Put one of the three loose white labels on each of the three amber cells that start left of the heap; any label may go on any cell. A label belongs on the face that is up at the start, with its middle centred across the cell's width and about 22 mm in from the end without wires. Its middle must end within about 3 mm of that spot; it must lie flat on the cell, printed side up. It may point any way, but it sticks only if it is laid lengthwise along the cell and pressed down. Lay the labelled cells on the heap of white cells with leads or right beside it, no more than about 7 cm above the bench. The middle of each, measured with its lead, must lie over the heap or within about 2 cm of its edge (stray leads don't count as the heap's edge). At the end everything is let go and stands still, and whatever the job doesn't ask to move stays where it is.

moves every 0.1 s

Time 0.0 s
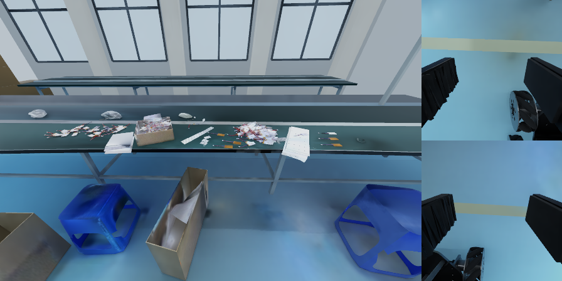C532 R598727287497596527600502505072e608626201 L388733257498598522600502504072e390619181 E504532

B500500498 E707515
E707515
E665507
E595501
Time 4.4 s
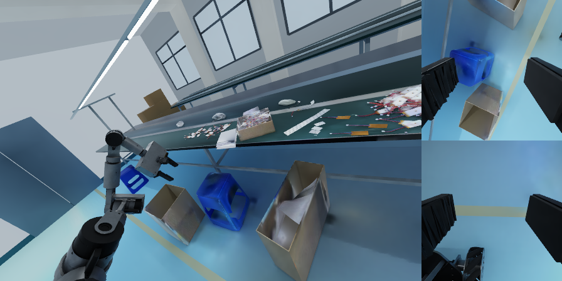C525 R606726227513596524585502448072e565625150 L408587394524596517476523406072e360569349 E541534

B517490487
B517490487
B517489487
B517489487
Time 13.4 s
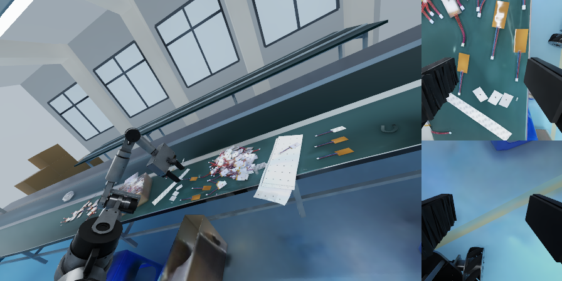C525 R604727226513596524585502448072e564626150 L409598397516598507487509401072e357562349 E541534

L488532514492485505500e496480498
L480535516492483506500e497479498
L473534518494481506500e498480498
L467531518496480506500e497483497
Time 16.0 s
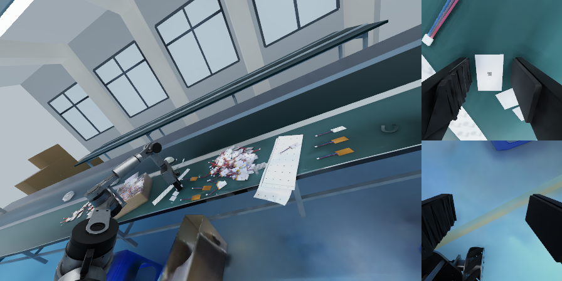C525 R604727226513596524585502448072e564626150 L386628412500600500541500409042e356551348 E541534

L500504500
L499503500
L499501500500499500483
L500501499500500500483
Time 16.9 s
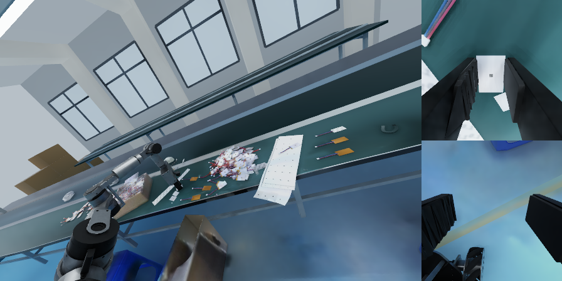C525 R605727226513596524585502448072e564626150 L386629412501600500541500409027e356550348 E541534

L500496500
L500491500
L500488500
L501488501
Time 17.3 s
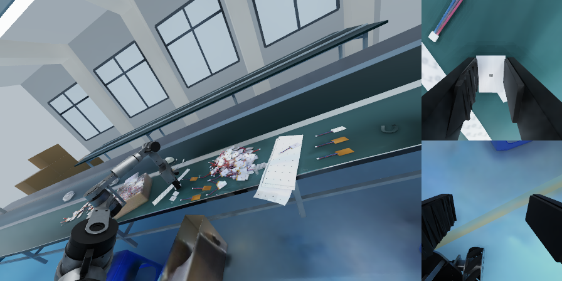C525 R605727226513596524585502448072e564626150 L385625412500600500541501409026e356550348 E541534

L501493501
hold
hold
hold
L503500498500502500500e501501500
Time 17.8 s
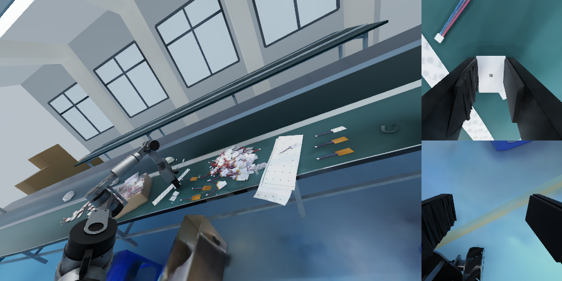C525 R605727226513596524585502448072e564626150 L386624412500600501541501409026e356551348 E541534

L512498494500506500500e500501500
L523496488500510500500e500502500
L530496482501514500500e499501499
L533496475501517500500e498501497
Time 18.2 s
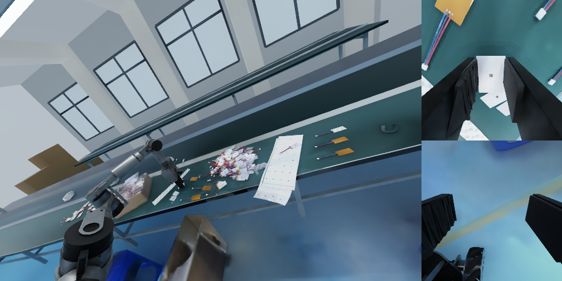C525 R605727226513596524585502448072e564626150 L396622406500600501525501403026e356552347 E541534

L534496468500519500500e498504497
L533498465500519500500e497506497
L529500463500519500500e497506496
L525501463500517499500e496507496
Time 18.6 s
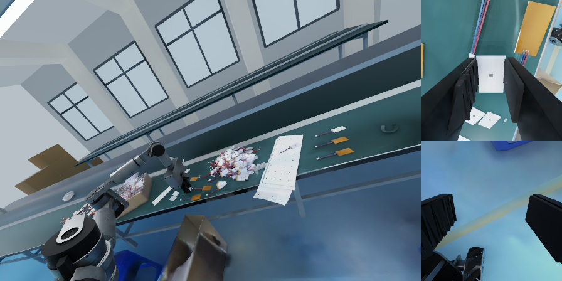C525 R605727226513596524585502448072e564626150 L409622391499600501497501400026e355553346 E541534

L520502466499515499500e497507497
L515502473499511499500e499506498
L509501484500507500500e499504499
L503500494e500502500
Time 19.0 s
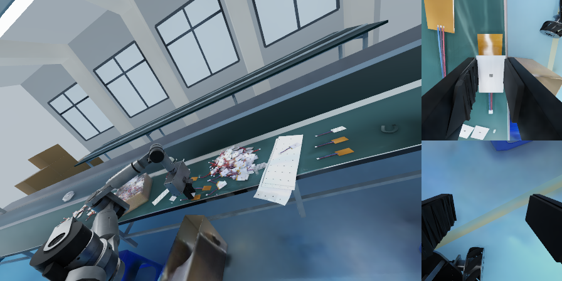C525 R605727226513596524585502448072e564626150 L415623381500600500482500402026e354555345 E541534

hold
hold
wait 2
L505504499
L510508499499499499500
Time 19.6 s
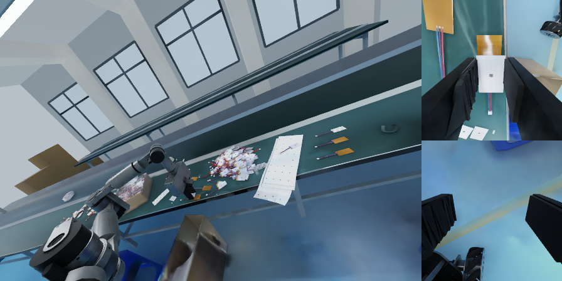C525 R604727226513596524585502448072e564626150 L416623381500600500483500401026e355555346 E541534

L512509499
L508506499
L503505499
L500506499
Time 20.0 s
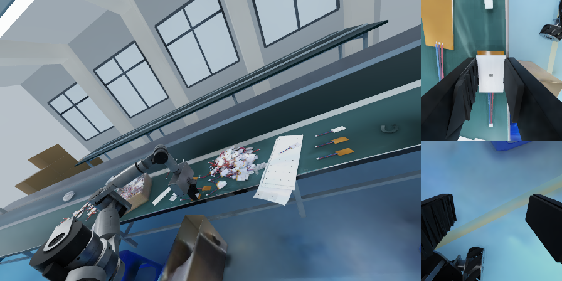C525 R604727226513596524585502448072e564626150 L419626381501600500483500401026e356556347 E541534

L499507500
L499506500
L500505499
L500505500
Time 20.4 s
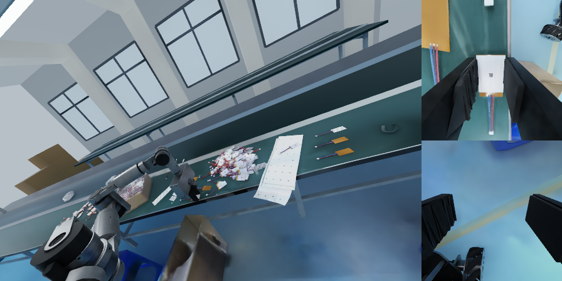C525 R604727226513596524585502448072e564626150 L419628381501600499483500401026e356555347 E541534

L500504500
L499503500
L499500500500500500509
L500498499500500500509
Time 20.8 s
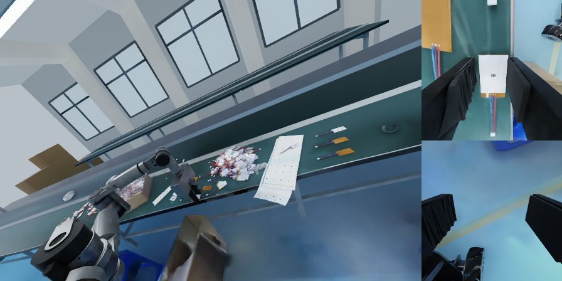C525 R605727226513596524585502448072e564626150 L419628382502600500483501401033e356555347 E541534

hold
hold
L499502500
L500504500
L500504500
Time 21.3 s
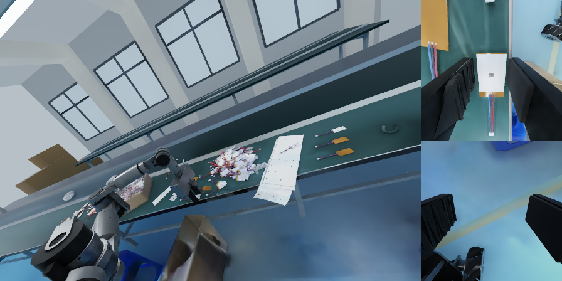C525 R605727226513596524585502448072e564626150 L419628381501600500483500401035e356555347 E541534

L499503500
L499502500500500501490
L500502499500500501490
L500502500500500500495
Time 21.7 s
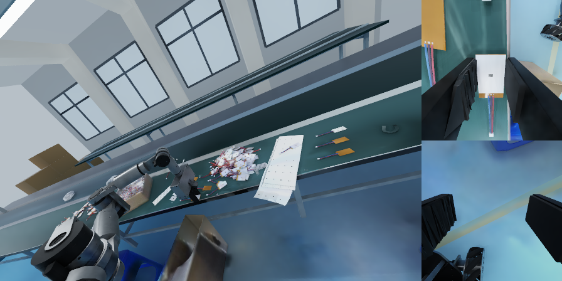C525 R605727226513596524585502448072e564626150 L419629381501600500484500401028e356555347 E541534

L501501500
hold
hold
L500499500
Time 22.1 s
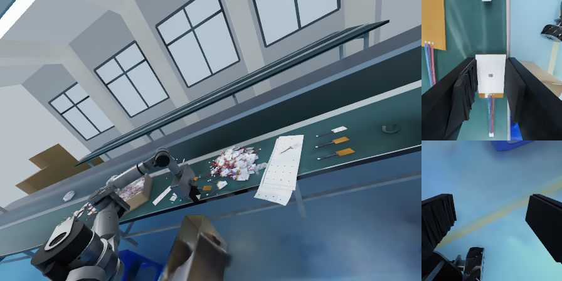C525 R605727226513596524585502448072e564626150 L419629381501600500484500401027e356555347 E541534

L500496500
L500491500
L500488501
L501487501
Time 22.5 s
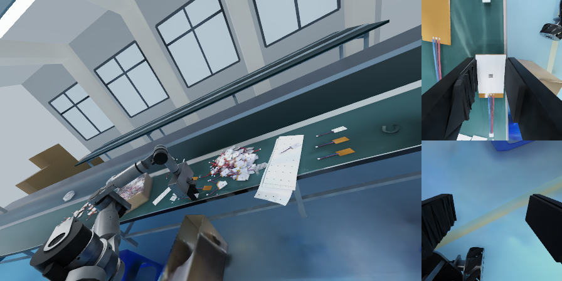C525 R605727226513596524585502448072e564626150 L418625381500600500484500401027e356556347 E541534

L501489500
L501495500
hold
hold
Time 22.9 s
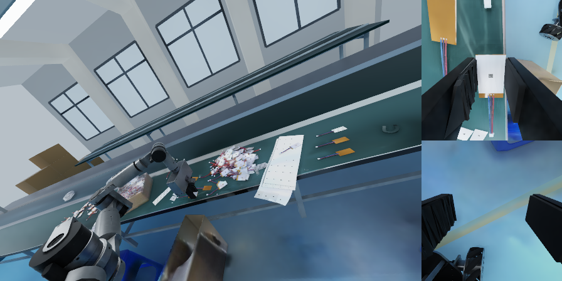C525 R605727226513596524585502448072e564626150 L418622381501600500483500401027e357556348 E541534

hold
L503500502e503501503
L511500509e511502508
L522500518500498499500e522503516
L533500525e533504521
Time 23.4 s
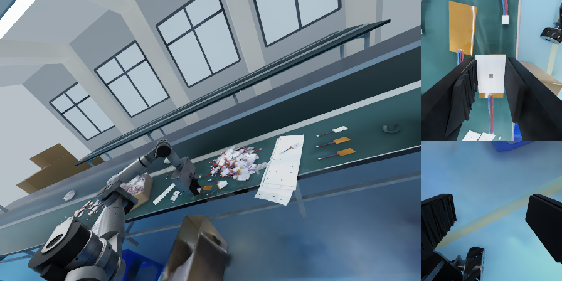C525 R605727226513596524585502448072e564626150 L425622386501600500485500401027e364557352 E541534

L543500529500497499500e544505525
L552499529500497499500e552505525
L557500526500497500500e559504523
L561499523500496500500e563502519
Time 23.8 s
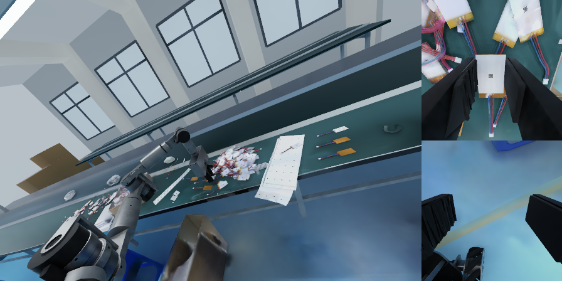C525 R605727226513596524585502448072e564626150 L446621399502600500491500400027e385558362 E541534

L562498517500496500500e565501514
L560498511500497500500e564500508
L555498505499497501500e560499503
L549498501e555498499
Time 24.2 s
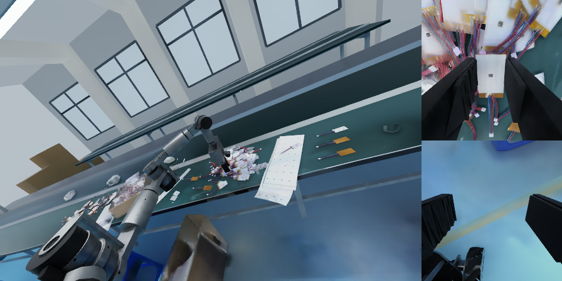C525 R605727226513596524585502448072e564626150 L470620404502600500496500400027e410558365 E541534

L541498498500498501500e545498496
L530499497e533498496
L517499497e519499497
L506500499e508500499
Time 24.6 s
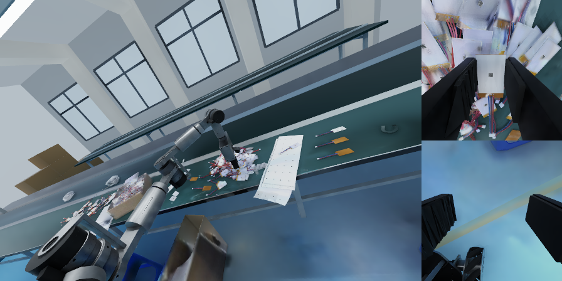C525 R605727226513596524585502448072e564626150 L480619403501600500497500400027e422557364 E541534

hold
hold
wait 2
L500504500500499501500
L500507500
